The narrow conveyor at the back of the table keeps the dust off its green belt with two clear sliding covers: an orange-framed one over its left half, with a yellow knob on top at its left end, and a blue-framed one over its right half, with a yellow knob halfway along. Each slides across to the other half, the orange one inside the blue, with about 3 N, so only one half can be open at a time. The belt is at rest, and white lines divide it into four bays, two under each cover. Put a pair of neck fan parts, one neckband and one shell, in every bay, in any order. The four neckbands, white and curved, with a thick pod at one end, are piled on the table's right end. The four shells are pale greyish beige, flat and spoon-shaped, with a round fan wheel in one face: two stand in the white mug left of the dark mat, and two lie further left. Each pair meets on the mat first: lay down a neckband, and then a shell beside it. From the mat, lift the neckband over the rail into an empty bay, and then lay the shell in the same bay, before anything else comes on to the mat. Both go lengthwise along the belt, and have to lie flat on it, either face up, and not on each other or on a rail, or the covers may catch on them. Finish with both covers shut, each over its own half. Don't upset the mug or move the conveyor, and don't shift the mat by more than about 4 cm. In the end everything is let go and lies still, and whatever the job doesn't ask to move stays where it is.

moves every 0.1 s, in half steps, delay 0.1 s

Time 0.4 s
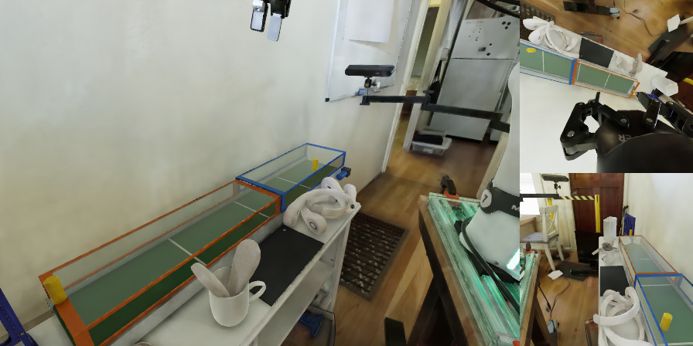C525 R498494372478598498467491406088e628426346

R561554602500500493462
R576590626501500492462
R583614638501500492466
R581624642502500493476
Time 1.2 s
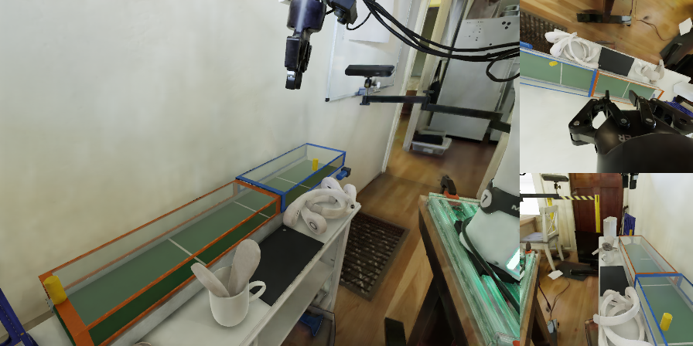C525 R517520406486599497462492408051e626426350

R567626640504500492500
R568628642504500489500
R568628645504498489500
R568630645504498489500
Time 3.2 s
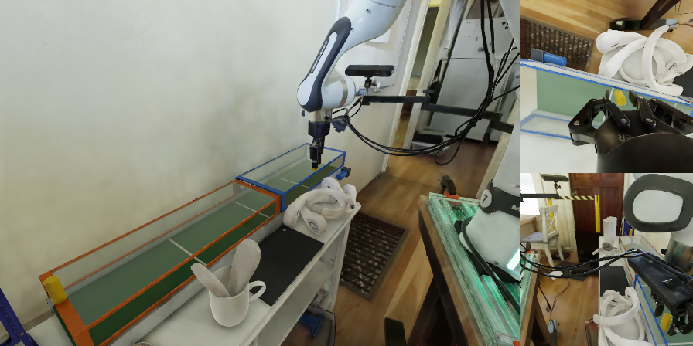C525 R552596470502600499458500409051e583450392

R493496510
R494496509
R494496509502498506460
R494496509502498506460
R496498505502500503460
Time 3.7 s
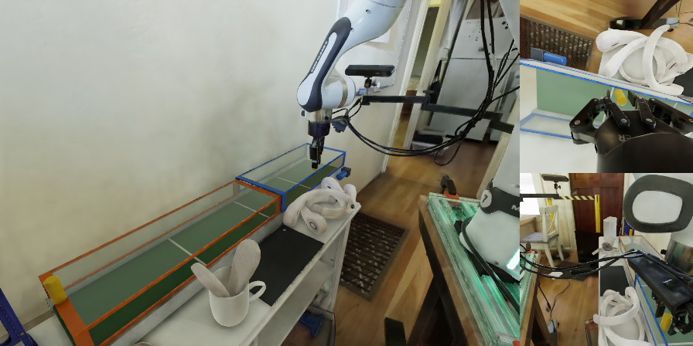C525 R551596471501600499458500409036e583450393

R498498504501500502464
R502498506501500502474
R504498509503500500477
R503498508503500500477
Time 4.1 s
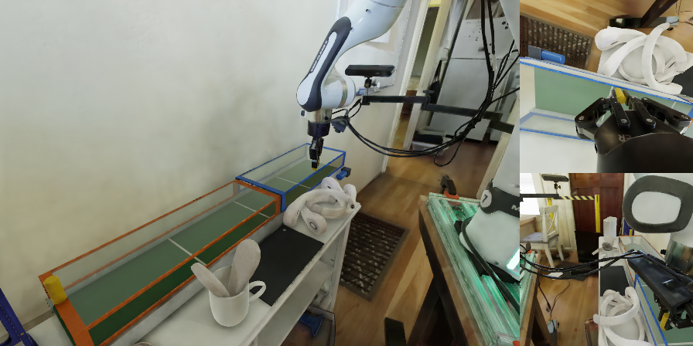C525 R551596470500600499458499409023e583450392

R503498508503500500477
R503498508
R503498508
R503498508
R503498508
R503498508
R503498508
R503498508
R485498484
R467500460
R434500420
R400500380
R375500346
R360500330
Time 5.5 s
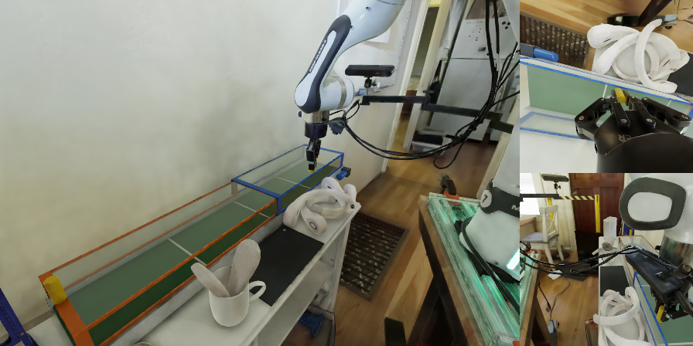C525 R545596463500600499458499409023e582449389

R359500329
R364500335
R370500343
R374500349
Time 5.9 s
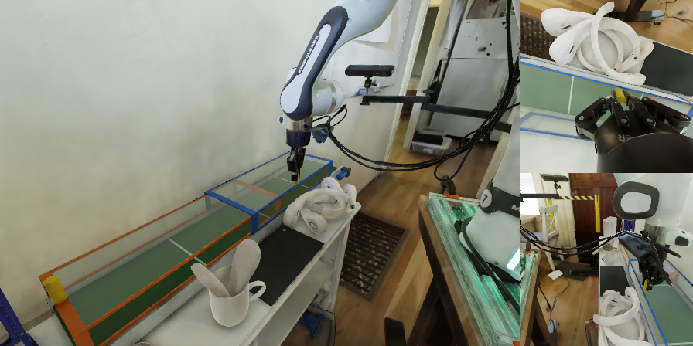C525 R523596437500600499459499409023e576447378

R377500352
R377500352
R378500354
R378502354
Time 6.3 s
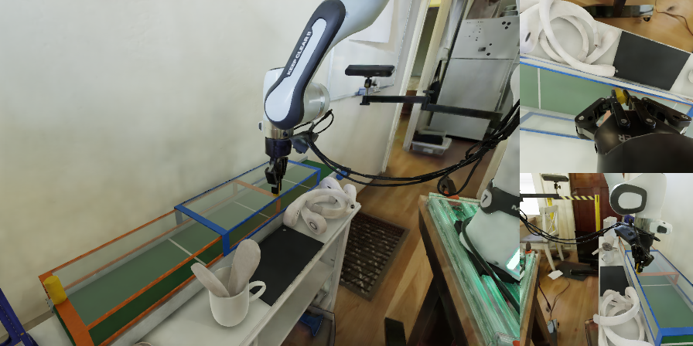C525 R508596418499600499459498409023e572447371

R378502354
R378502354
R378502354
R377502352501500494490
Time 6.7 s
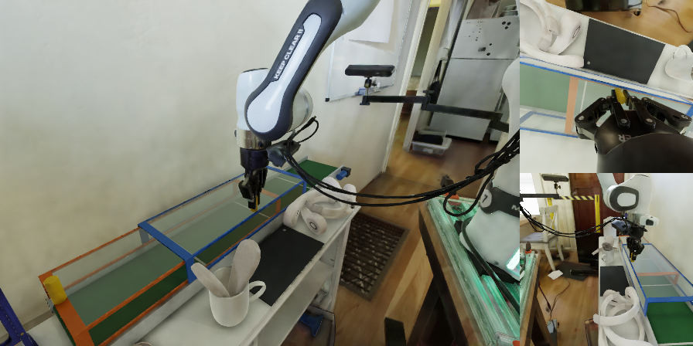C525 R490596397497600499459498409023e567449363

R382502359502500493490
R387502365502500493490
R408502389502500493490
R425502412502502493490
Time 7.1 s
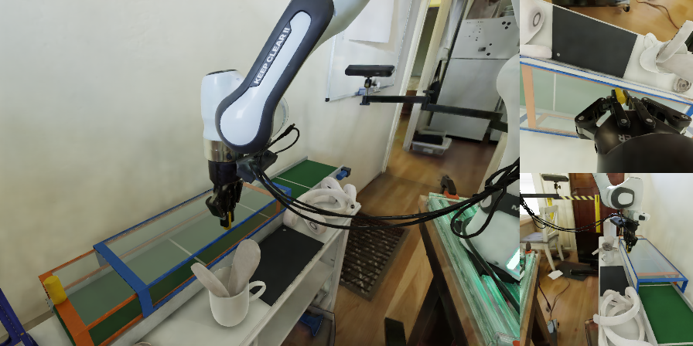C525 R474596377497600499459498409023e561453355

R446504436502502493490
R459504453502502493490
R468504462502502493490
R470504465504502492490
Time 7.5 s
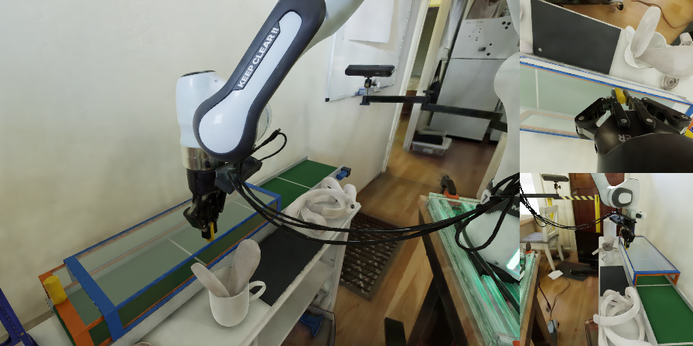C525 R466595367497600498459497409023e558457352

R478504474505502494490
R483504481505502494490
R489504489505502494490
R491504492505502494490
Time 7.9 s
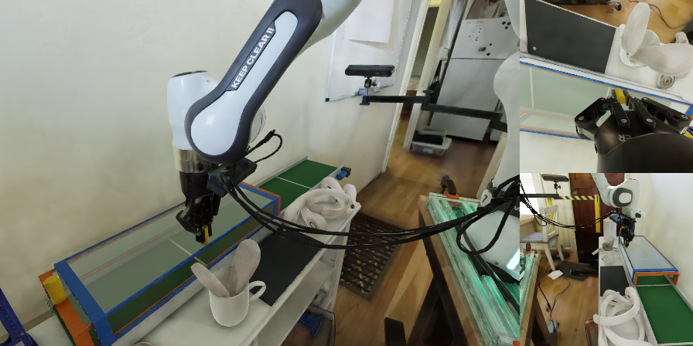C525 R463595365498600498459497409023e557458351

R492504493505502494490
R492504493505502494490
R494504495505502496521
R495504496503502498521
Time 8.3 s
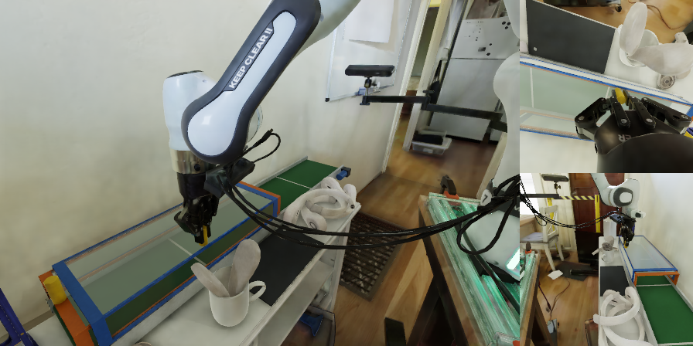C525 R463595364500600498459498409023e556459350

R495504496503500500521
R503504498502500499512
R513504500
R515500503
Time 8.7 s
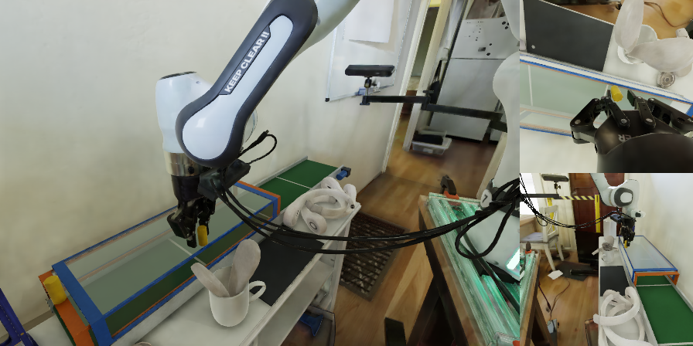C525 R461596363499600500458500409044e555460349

R514498505
R512496503
R512496499
R510496497
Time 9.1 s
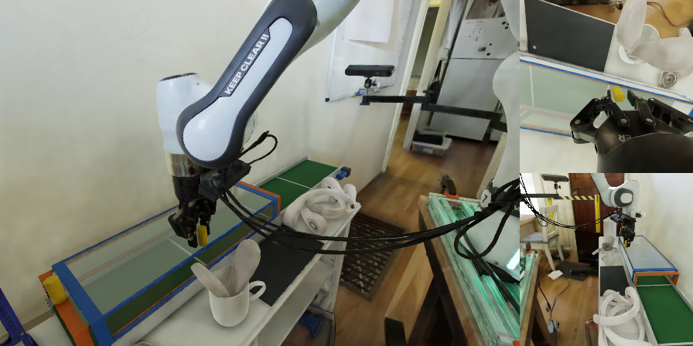C525 R461596364500600500458500409044e555461349

R510496497
R508494497
R506492498
R503492498
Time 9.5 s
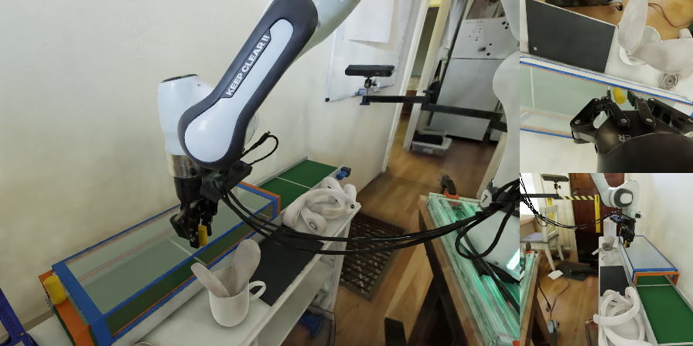C525 R462597364500600500458500409044e555461349

R503494498
R503496498
hold
hold
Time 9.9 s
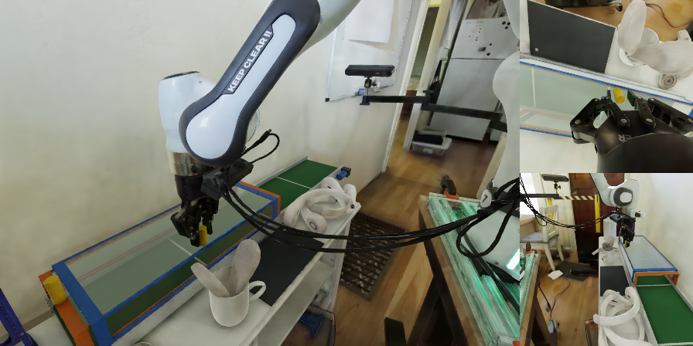C525 R463596364500600500458500409044e556460349

hold
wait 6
R501486502
R506470501
R516442505
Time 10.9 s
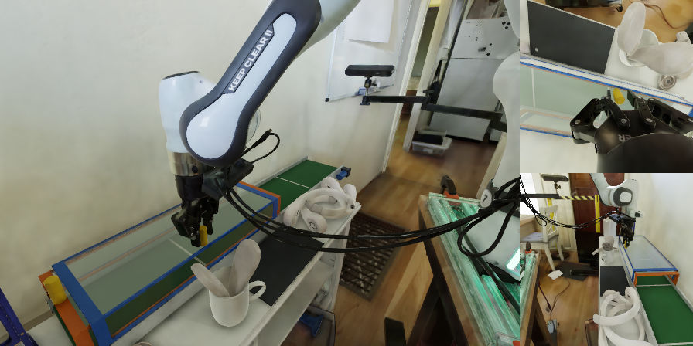C525 R463595364500600500458500409044e557458349

R526420511
R563416540504506495494
R595420568507510492494
R635442593510516490500
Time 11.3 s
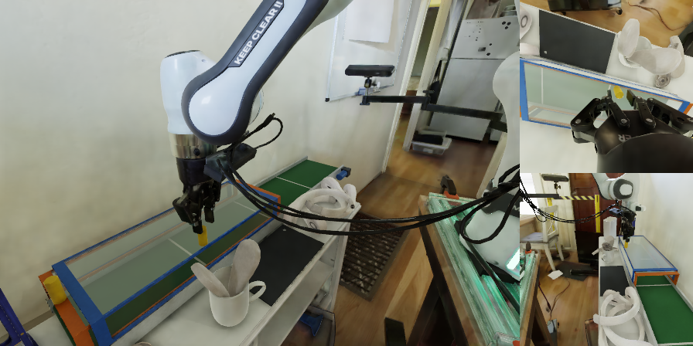C525 R466586366501600500458500409040e561453350

R660462604511520489500
R676478605512524486500
R676486602513528487500
R671488598516530488500
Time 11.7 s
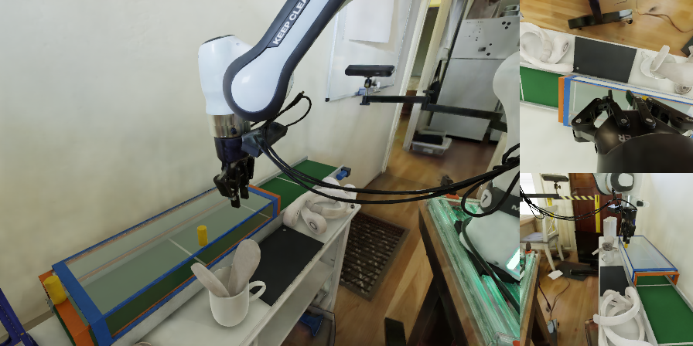C525 R488581383509599505452509413038e571443353

R667488596517530489500
R661490596518530491500
R657490596520530493500
R654490599522530496500
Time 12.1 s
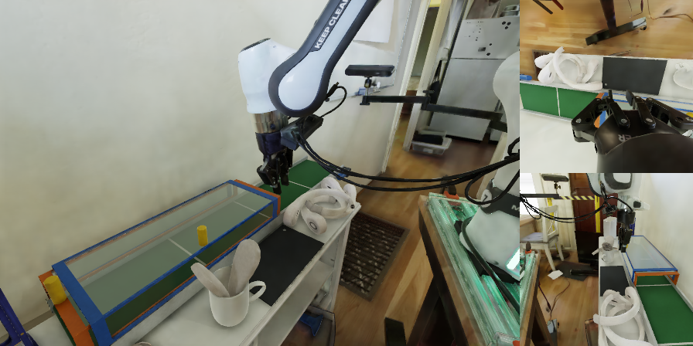C525 R514581399520597512443521421038e581437356

R652492600522530496500
R649496600522528499500
R648502601520528500500
R642518600518524501500
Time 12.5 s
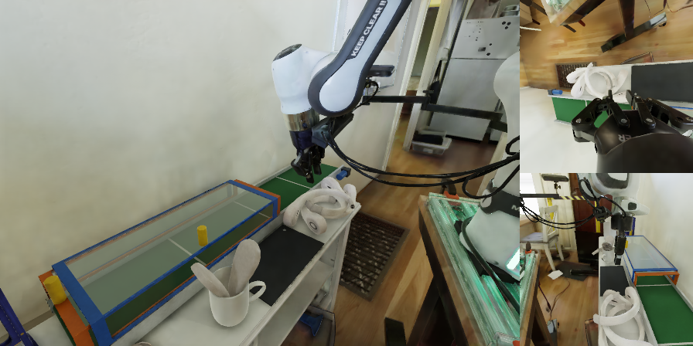C525 R543581417530593520435535433038e589434361

R638532598518522501500
R608558579515518503500
R580580562511514504500
R542582546511508504500
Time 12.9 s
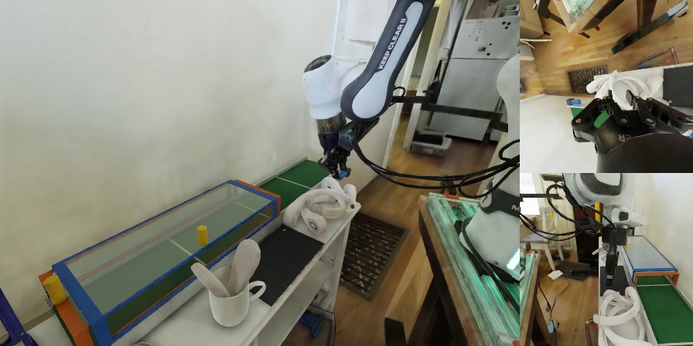C525 R562585428533592522430539440038e592433365

R518578539510504503500
R500554533508504501500
R492534529508504501500
R483516528508504504500
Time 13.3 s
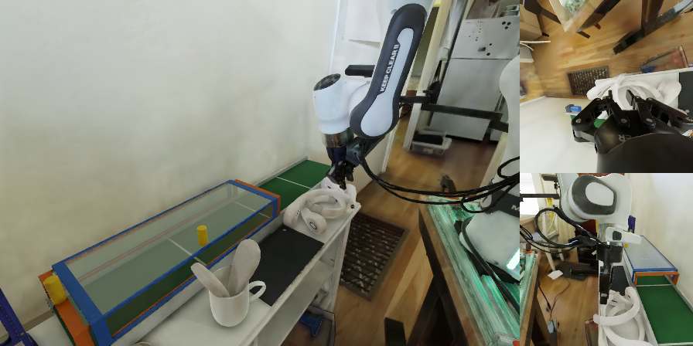C525 R568595430534592522430540441038e584438367

R478506527506504505500
R478502524506504505500
R480502523506504505500
R485504519505504504500
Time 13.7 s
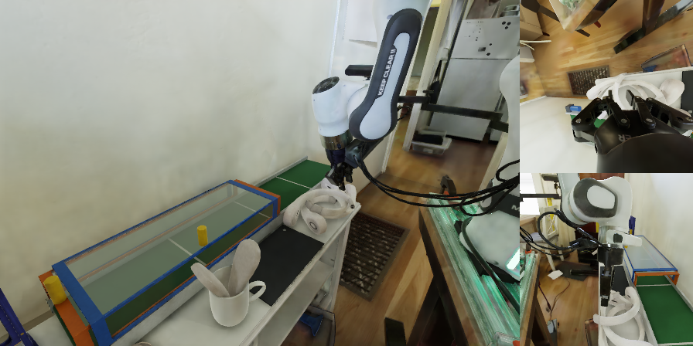C525 R567596431533591523429540442038e581439368

R491504514
R496504508
R500504503
hold
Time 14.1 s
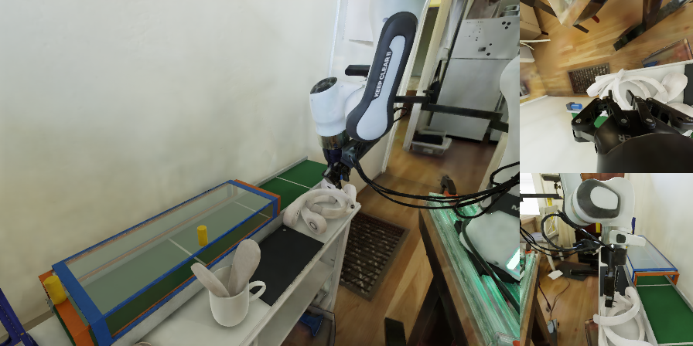C525 R566597434533591525428541444038e580440368

hold
hold
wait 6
R512522499504500505500
R523546500509498506500
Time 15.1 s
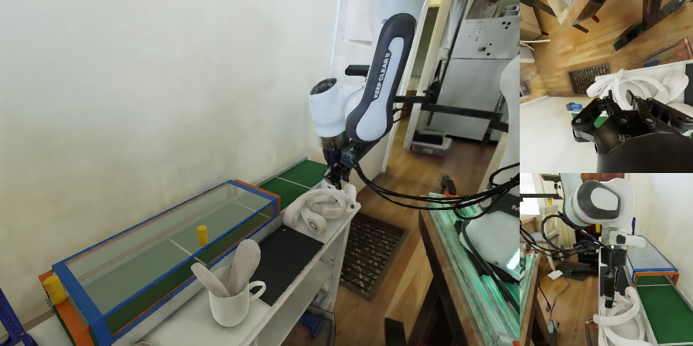C525 R566597434532591525428541444038e579441368

R525566513508498504500
R525578529507498500500
R518572534505498496500
R514562535505498496500
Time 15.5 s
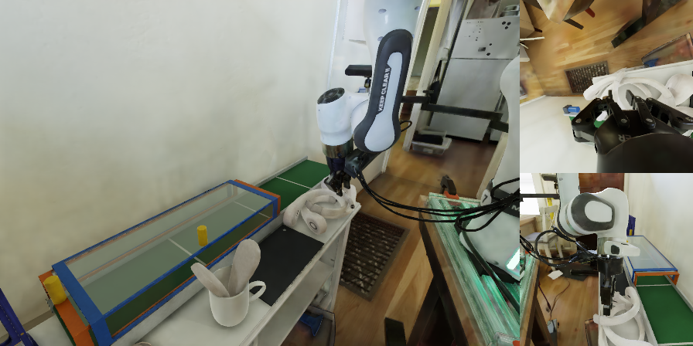C525 R568605434529592527426539445038e573446370

R509542526
R507526515
R505514506
R502506503
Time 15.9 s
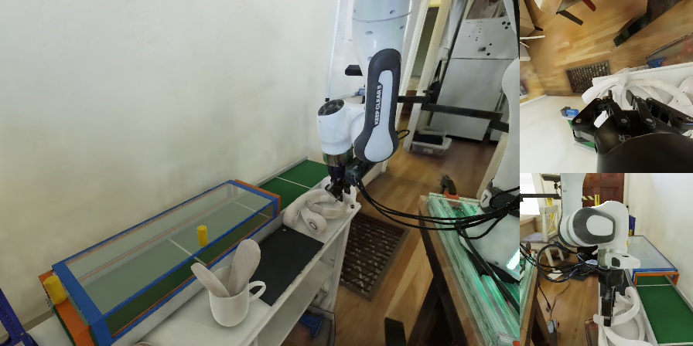C525 R570611437530591528427541445038e567452372

R502502503
hold
R504502502502500499462
R504502502502500499462
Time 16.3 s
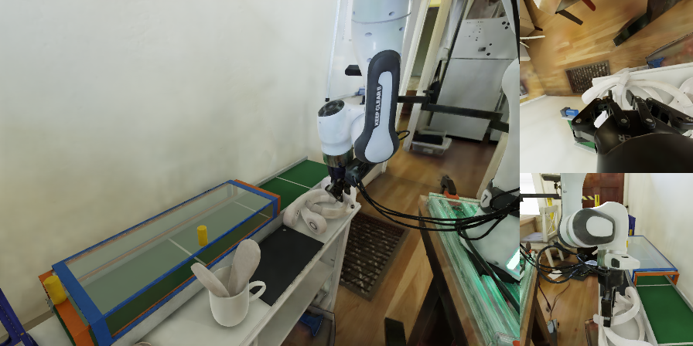C525 R570611437530591528427541445036e567452372

R504502502502500499466
R504502502502498499476
R503502500502498499483
R503502500502498499483
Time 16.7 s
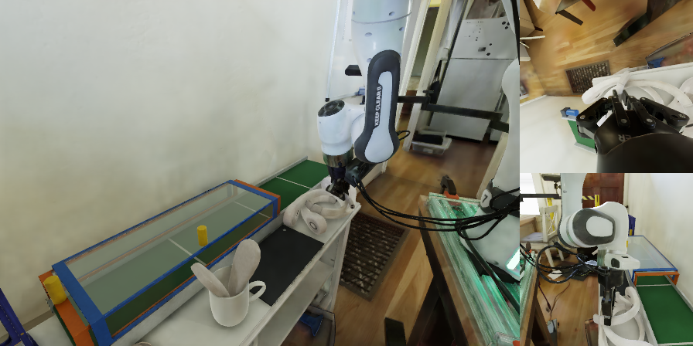C525 R570611437530591528427541445017e567452372

R508486497502498499483
R514472492
R513434490
R511400489
R503390490
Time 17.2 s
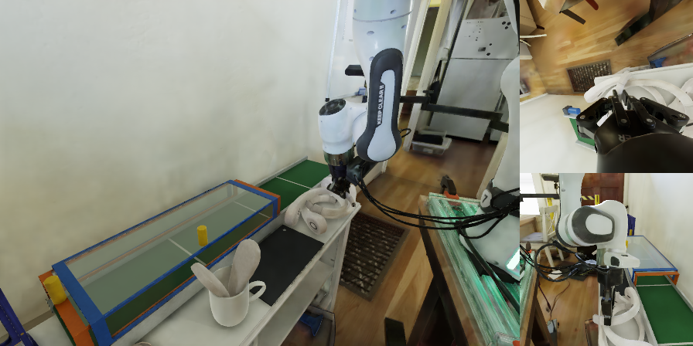C525 R571608438530591530428542445017e568450371

R493390488
R492420483494500502490
R498446481493500500490
R505468481494498499490
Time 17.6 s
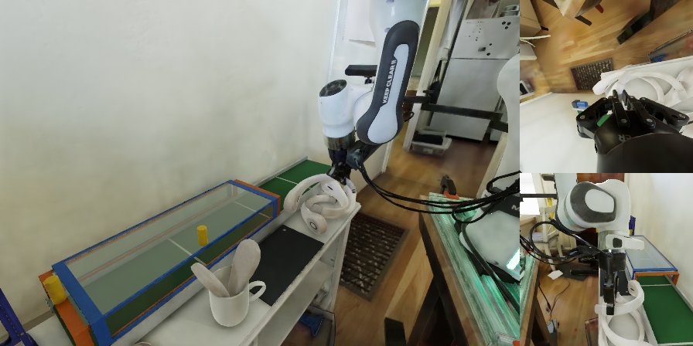C525 R570597439530590531427542447017e577442367

R508480484494496499490
R507484487496496498490
R506484488496496498490
R503484490
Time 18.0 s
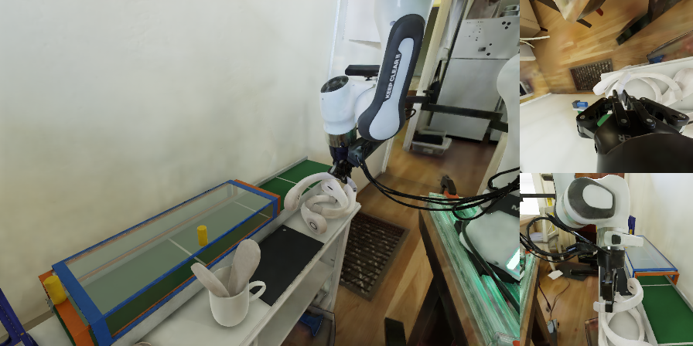C525 R570595438530591530427542446017e580440367

R501486492
R499490496
R502496499
hold
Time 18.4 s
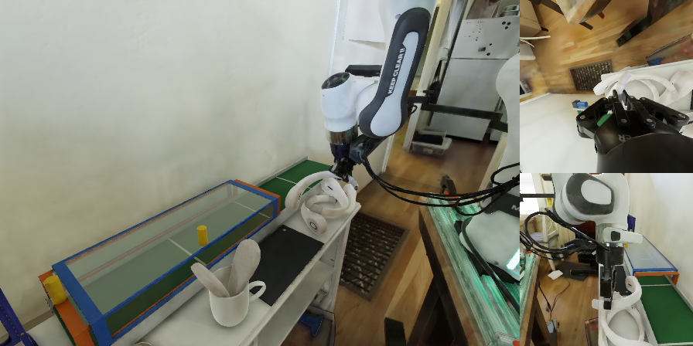C525 R571593437530591529427541445017e583438366

hold
R500504503
R500502503
R500502503
R500502503
R500502503
R500502503
R500502503
R486490495499498498490
R472476486497496500490
R435474461486484501490
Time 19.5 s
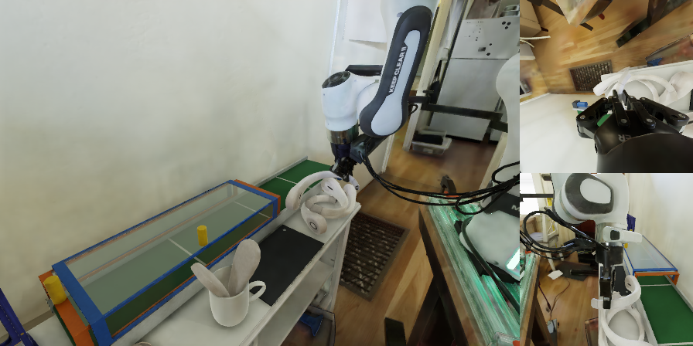C525 R571593436530591529428541444017e584437366

R401476437472470503490
R379482421460458508490
R377486418453448511490
R380488423451444515490
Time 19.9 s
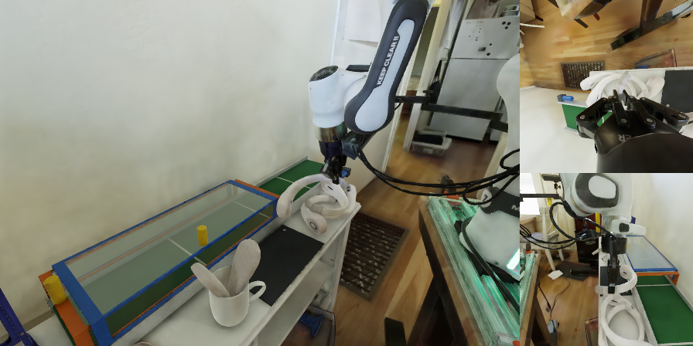C525 R557591427526594521438533429017e586436365

R384490428451440518490
R384494428456442518490
R383500426459446519490
R394528440471462515490
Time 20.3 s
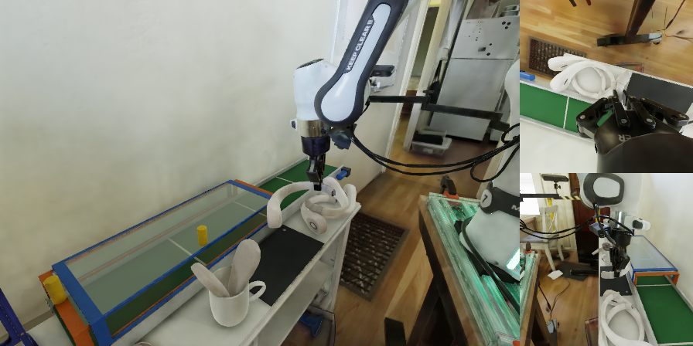C525 R539590415514599504462510408017e586436366

R404558457482476509490
R437610480490488503490
R461652495493496500490
R476664505
